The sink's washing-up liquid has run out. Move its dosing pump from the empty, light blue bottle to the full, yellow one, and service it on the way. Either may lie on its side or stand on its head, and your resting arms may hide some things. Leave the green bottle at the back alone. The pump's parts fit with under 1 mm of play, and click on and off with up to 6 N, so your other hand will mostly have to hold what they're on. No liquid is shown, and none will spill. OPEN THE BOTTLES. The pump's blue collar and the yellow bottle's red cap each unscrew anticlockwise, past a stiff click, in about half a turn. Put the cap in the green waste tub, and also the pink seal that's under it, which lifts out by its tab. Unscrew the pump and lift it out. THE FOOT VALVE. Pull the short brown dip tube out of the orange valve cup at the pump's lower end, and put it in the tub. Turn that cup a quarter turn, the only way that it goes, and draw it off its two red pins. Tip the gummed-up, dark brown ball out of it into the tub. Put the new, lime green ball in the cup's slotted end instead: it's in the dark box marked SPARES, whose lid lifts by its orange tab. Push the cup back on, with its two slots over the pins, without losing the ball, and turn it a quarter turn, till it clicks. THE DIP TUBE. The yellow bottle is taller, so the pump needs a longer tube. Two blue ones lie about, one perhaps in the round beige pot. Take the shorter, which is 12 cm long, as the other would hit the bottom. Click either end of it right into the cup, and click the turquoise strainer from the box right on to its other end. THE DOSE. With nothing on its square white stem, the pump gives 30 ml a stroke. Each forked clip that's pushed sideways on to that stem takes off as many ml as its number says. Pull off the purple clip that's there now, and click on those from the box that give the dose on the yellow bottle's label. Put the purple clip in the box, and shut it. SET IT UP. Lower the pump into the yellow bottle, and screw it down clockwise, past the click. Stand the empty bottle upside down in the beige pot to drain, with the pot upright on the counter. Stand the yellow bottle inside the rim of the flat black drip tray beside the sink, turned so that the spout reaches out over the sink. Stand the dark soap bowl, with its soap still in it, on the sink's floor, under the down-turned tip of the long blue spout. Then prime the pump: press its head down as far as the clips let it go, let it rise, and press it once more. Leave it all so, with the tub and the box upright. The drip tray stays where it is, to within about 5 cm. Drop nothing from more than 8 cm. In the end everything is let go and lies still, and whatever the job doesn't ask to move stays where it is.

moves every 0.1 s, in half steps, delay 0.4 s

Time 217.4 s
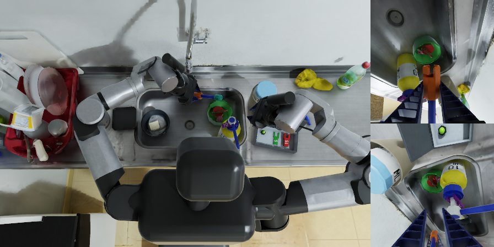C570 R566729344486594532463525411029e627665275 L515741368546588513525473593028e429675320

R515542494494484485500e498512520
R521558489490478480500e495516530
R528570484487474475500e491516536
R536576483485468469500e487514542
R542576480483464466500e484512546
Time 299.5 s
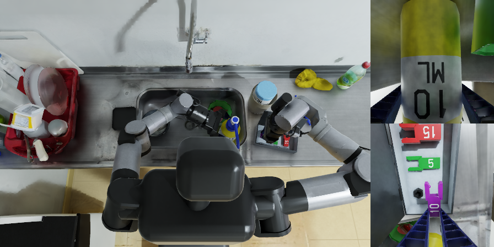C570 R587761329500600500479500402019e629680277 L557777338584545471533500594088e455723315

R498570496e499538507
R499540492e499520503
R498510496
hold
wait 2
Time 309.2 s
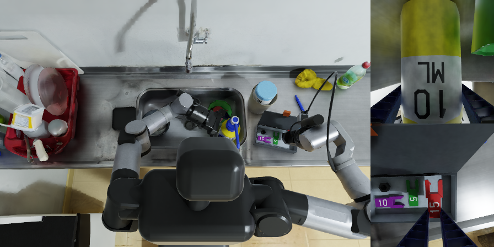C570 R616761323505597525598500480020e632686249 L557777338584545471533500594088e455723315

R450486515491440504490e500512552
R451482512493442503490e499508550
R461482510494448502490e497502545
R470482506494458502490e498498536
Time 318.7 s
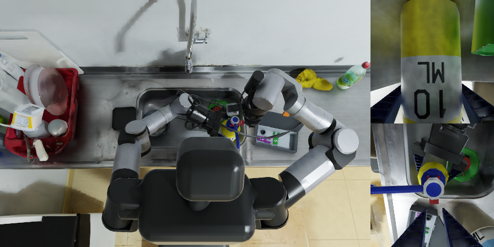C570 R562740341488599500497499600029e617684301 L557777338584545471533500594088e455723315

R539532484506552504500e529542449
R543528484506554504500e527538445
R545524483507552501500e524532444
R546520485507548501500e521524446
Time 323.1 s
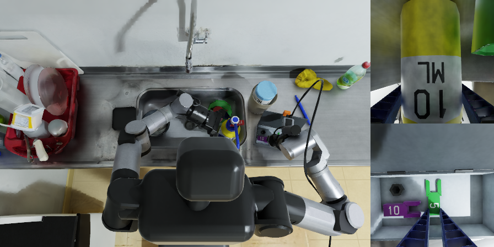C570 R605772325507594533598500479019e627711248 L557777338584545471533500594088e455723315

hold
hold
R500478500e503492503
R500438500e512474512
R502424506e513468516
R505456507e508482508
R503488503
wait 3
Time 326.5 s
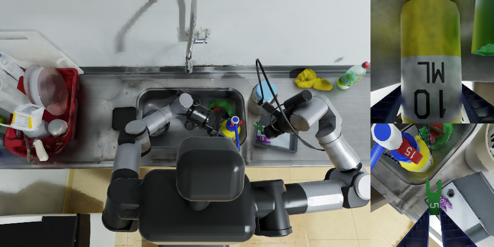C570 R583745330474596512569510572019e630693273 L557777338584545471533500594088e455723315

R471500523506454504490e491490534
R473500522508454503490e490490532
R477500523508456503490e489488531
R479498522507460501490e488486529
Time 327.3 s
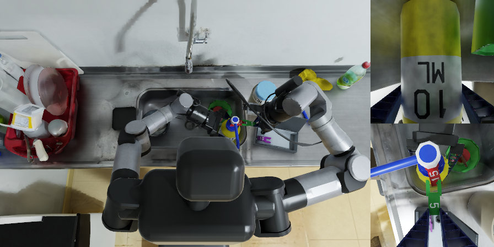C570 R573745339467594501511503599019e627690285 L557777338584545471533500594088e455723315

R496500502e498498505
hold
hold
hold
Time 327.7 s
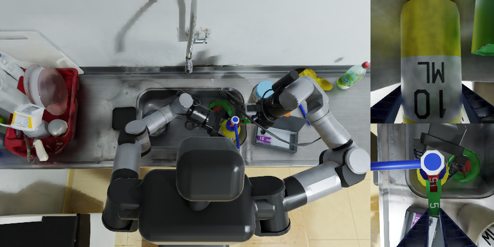C570 R571744341466594498495500600019e625688288 L557777338584545471533500594088e455723315

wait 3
R492500501
R485502500
R482504499
R482504499499500498490
R484502498
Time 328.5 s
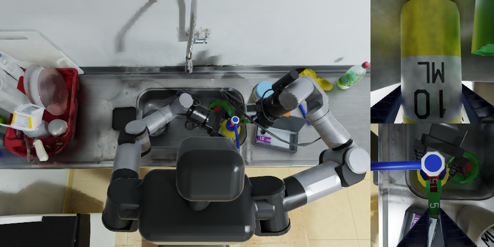C570 R571744341465594498495500600019e625688289 L557777338584545471533500594088e455723315

R486502497e498490505
R488502498e499488503
R491500499
R491500499
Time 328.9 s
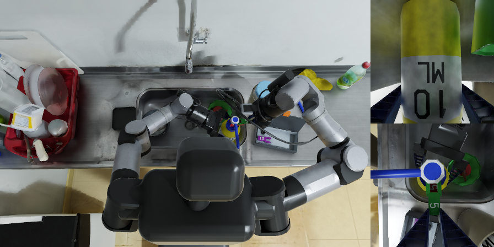C570 R567745341466594498495501600019e624688290 L557777338584545471533500594088e455723315

R489500500
R488500498
R488500498
R491500499
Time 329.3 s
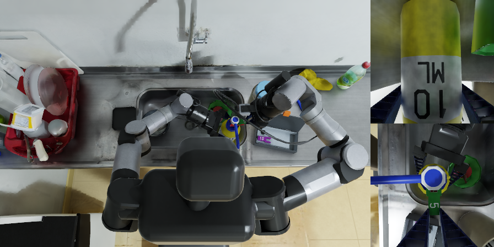C570 R566745341466594498495501600019e624687291 L557777338584545471533500594088e455723315

R491500499
R491500499
R491502499
R494502500e500490500
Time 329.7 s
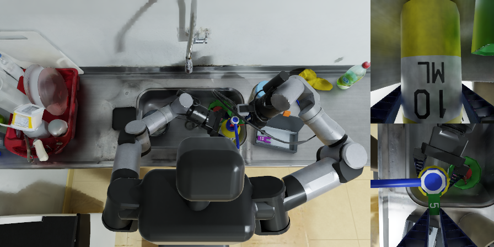C570 R564745341466594498495501600019e623688292 L557777338584545471533500594088e455723315

R494500500e500488500
R496498500
R494500500
R493500499
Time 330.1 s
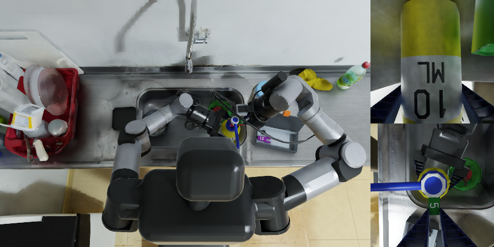C570 R563746341466594498495501600019e623688292 L557777338584545471533500594088e455723315

R491500499
R491500499
R494500500
R494500500
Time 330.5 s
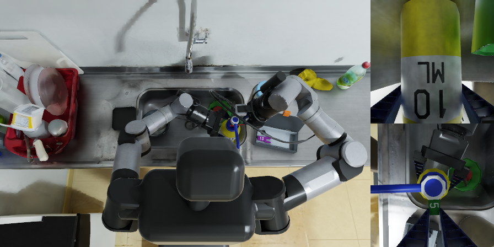C570 R562746341466594498495501600019e623687292 L557777338584545471533500594088e455723315

R494500500
R496500500
R496500500
R496500500
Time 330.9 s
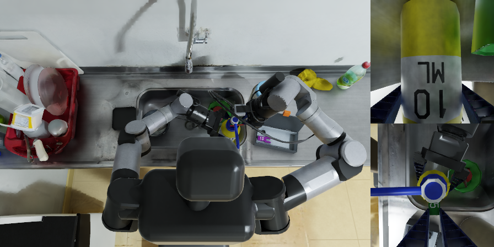C570 R562746341466594498495501600019e623687293 L557777338584545471533500594088e455723315

R496500500
R496500500
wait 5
R498500501500500500528
R498500501500500500528
R502500499500500500521
R504500500
R504500500
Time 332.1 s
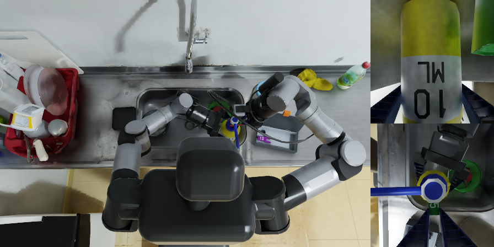C570 R561746341466594498495500600033e622687293 L557777338584545471533500594088e455723315

R504500500
hold
hold
hold
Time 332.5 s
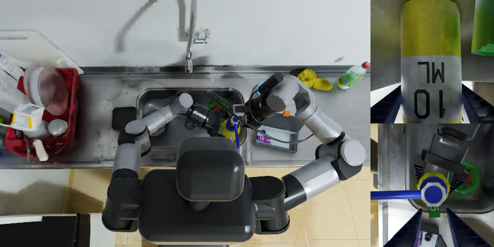C570 R561746341466594498495500600045e622687294 L557777338584545471533500594088e455723315

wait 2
R500488500500500496500e495494509
R502458499500500485500e483484527
R503434501501500478500e470474543
R502442504505498481500e473476535
R499474503502498490500e486488519
R496496500
hold
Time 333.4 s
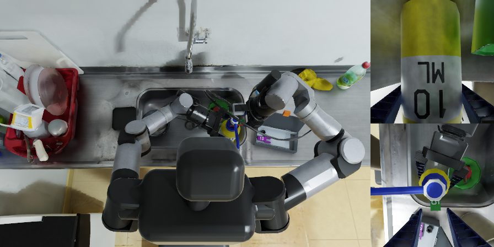C570 R562738340476597498496501600045e620685296 L557777338584545471533500594088e455723315

hold
hold
hold
hold
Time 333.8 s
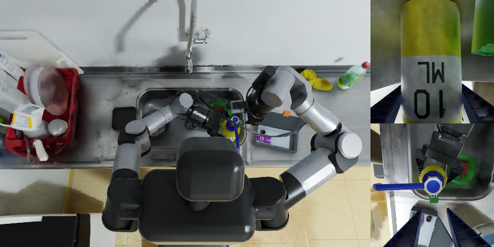C570 R562735341480598499495500600045e618683300 L557777338584545471533500594088e455723315

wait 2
R503500501500504500500e503500497
R509502501501512502500e509504490
R519504503500526504500e516508480
R528504505499538507500e523510471
R538506508499548509500e526510463
R547506509499556507500e529508455
R555506507499562507500e529504449
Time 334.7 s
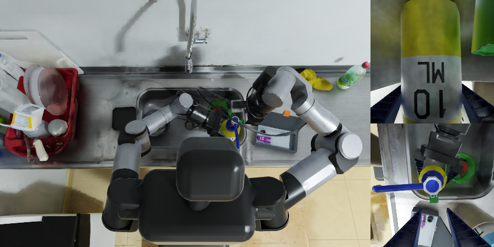C570 R563735341478598500505501600045e619683298 L557777338584545471533500594088e455723315

R563502506500568506500e529500445
R572500502502572504500e527496441
R575498503501572502500e524488442
R576496501500570500500e519480447
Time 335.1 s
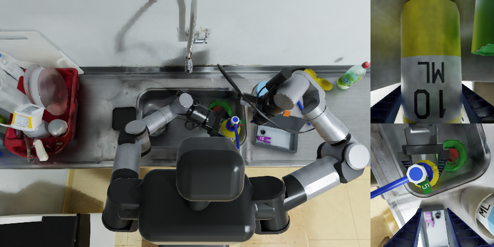C570 R573737343474596509544503590045e624685289 L557777338584545471533500594088e455723315

R575492499502568499500e515474448
R571488498504566498500e510470452
R565486499505560496500e505466461
R555484501505554496500e502464469
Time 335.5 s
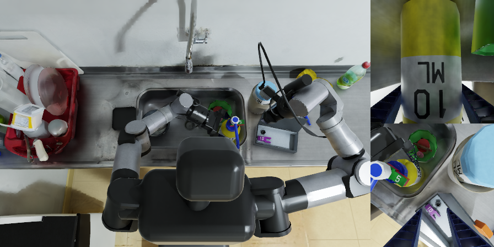C570 R588736343481596521584505553045e629683278 L557777338584545471533500594088e455723315

R546484500505548496500e499464477
R538486502505540496500e497468482
R528488504505532496500e497472488
R520490502505526496500e497476493
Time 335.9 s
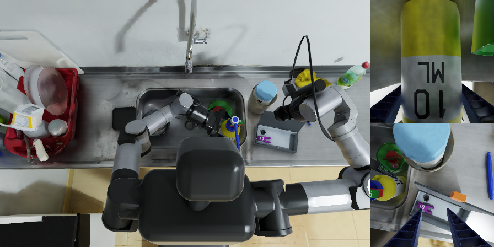C570 R601734343494595530599503510045e631677270 L557777338584545471533500594088e455723315

R512492504503518497500e496482495
R505496502502510499500e497490499
Re499496498
hold
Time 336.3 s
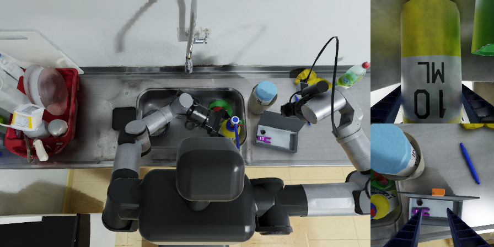C570 R607731344505594533599501483045e630671267 L557777338584545471533500594088e455723315

hold
hold
hold
R500504504e498494501
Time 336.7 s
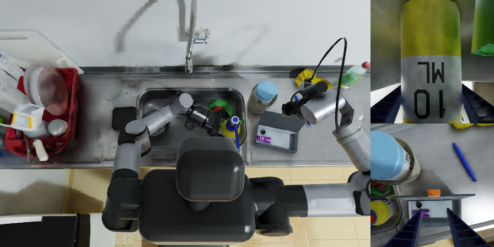C570 R608731344507594534598501479045e630669266 L557777338584545471533500594088e455723315

R500520515e493480505
R505542522502500499500e489468509
R508550525e488464512
R512548519e486466514
R511532511499500498500e491480510
R507514501e497494503
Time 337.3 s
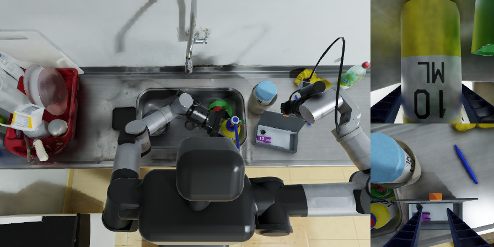C570 R608735347506593536598501479045e629666267 L557777338584545471533500594088e455723315

R502504499
hold
hold
hold
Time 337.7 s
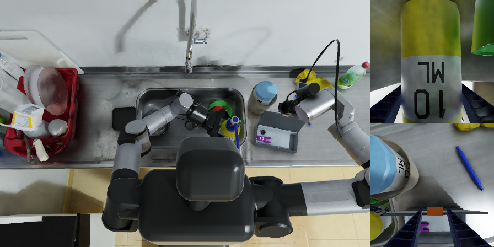C570 R610741350507593535598500479045e627661269 L557777338584545471533500594088e455723315

R500500500500500500494
R500500500500500500494
R500500500500500500487
R500500500500500500487
R500500500500500500487
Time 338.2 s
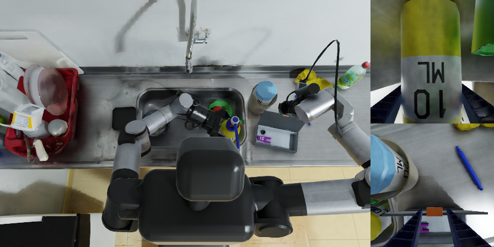C570 R609741350507593536598500479043e627661269 L557777338584545471533500594088e455723315

R500500500500500500487
R500500500500500500487
R500500500500500500494
R500500500500500500494
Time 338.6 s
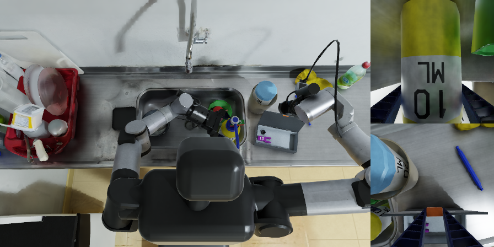C570 R609741350507593536598500479026e627661269 L557777338584545471533500594088e455723315

R500500500500500500494
R500500500500500500504
hold
hold
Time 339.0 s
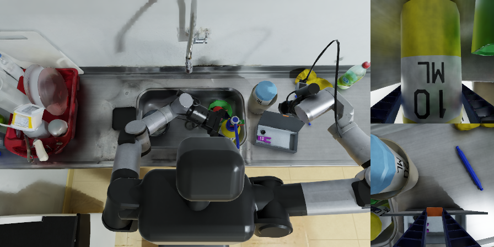C570 R609741350507593536598500479026e627661269 L557777338584545471533500594088e455723315

R497498488
R495494478496500500500
R494492470492500501500
R494492470493500503500
R497496482
R497498482496500502500
R494498474494500500500
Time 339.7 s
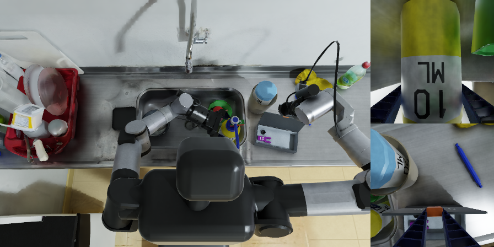C570 R609740346507594533598500479026e628664268 L557777338584545471533500594088e455723315

R492500471494500500500
R494500470494500502500
R496500480
R497502482496500502500
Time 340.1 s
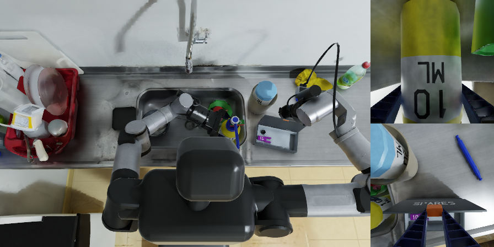C570 R608740342506595530598500479026e630668266 L557777338584545471533500594088e455723315

R494504476494500500500
R494506470492500501500
R495508467492500501500
R497506477
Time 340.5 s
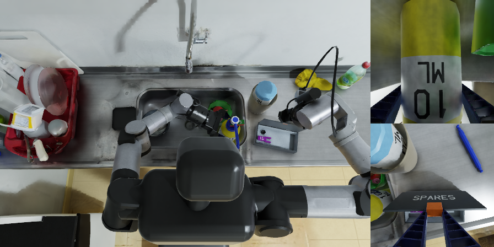C570 R607740338505596527598500479026e631671264 L557777338584545471533500594088e455723315

R496508480494500502500
R496512476494500502500
R496514469492500501500
R494516470492500501500
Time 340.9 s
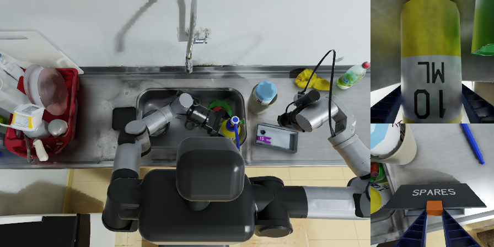C570 R606741333505597523598500479026e631673263 L557777338584545471533500594088e455723315

R498512479
R496514480494500502500
R497516477494500500500
R495520474492502501500
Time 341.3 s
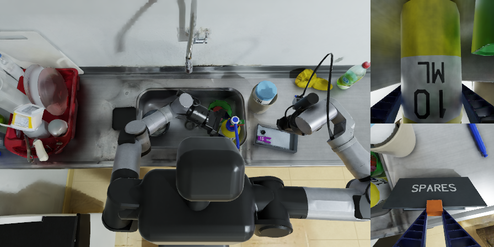C570 R605743328504598519598500480026e632675262 L557777338584545471533500594088e455723315

R495522472492502501500
R496516480
R497518482494500502500
R498524479493500503500
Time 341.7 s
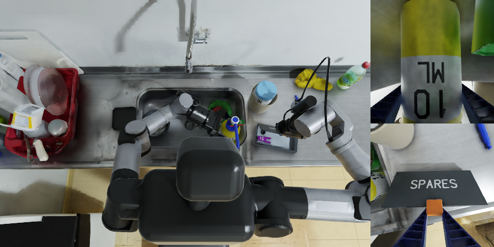C570 R604745325504599516598500479026e632677261 L557777338584545471533500594088e455723315

R497528477493500503500
R497526482494500500500
R499518487e499490498
R501516491496500502500
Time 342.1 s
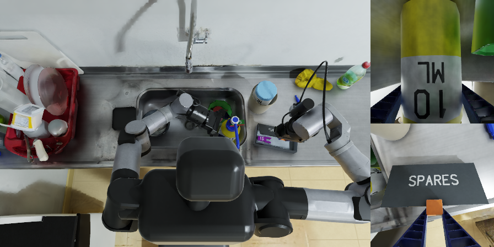C570 R603749321502599512598500479026e632678260 L557777338584545471533500594088e455723315

R499518492494500502500
R499520492
R499518492496500502500
R500516494
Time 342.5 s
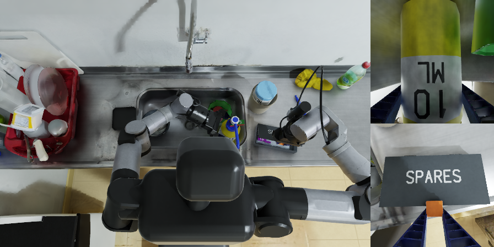C570 R603753318502600509598500479026e632677260 L557777338584545471533500594088e455723315

R500516494496500502500
R500512496
R501510497
R501512497497500499500
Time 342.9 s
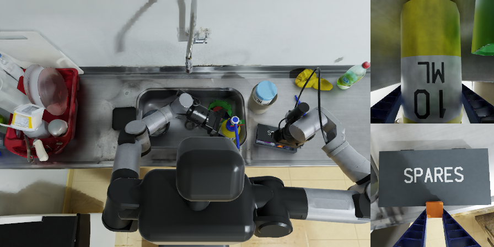C570 R602756316501600506598500479026e632676261 L557777338584545471533500594088e455723315

R501512497
R502510499498502501500
R500508500
R501508502
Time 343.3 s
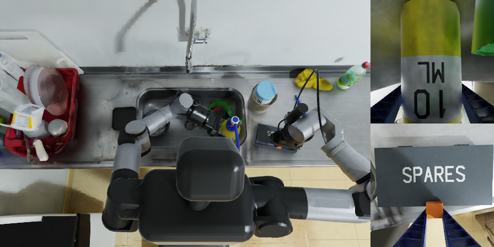C570 R602759315501600504598500480026e632675261 L557777338584545471533500594088e455723315

R501506502498500501500
R501506502
R501506502
R501504502
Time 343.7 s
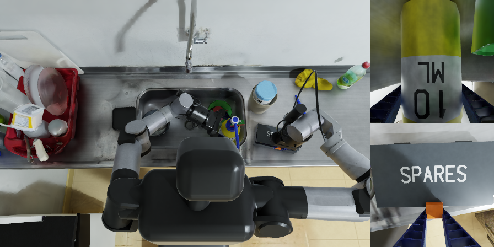C570 R602761315500600502598500479026e631673263 L557777338584545471533500594088e455723315

R501504502
R501506502498500501500
R501506502e496486510
R502504504
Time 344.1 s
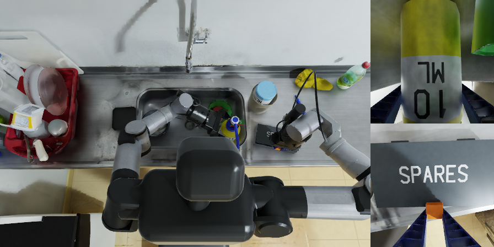C570 R602762315500600501598500479026e631672264 L557777338584545471533500594088e455723315

R502504504
R501504502
R501504502
R501506502
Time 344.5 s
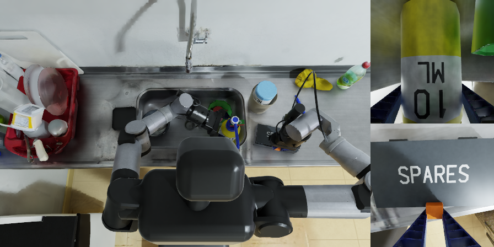C570 R602763314500600500598500479026e630670265 L557777338584545471533500594088e455723315

R501504502498500501500e495486509
Re495486509
hold
hold
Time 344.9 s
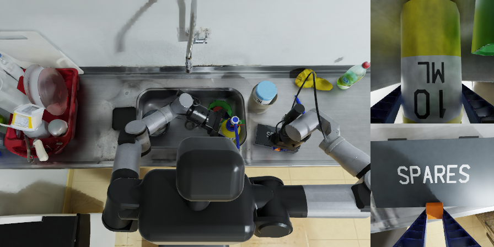C570 R602764314500600500598500479026e630670265 L557777338584545471533500594088e455723315

hold
hold
hold
hold
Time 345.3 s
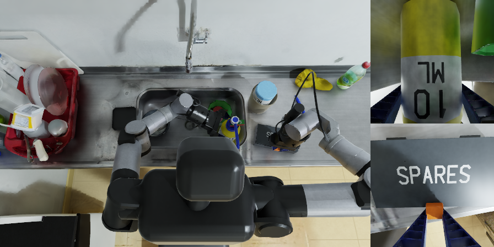C570 R602764314499600499598500479026e630668266 L557777338584545471533500594088e455723315

hold
hold
R501500502502500499516
R501500502502500499516
R498500496498500501511
R498502494
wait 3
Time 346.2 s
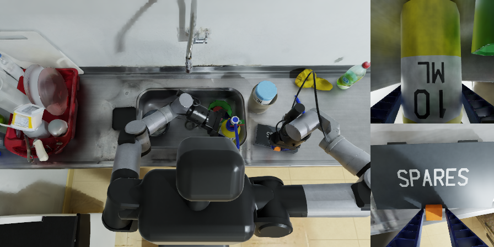C570 R602764315499600500598501479041e630669266 L557777338584545471533500594088e455723315

hold
hold
hold
hold
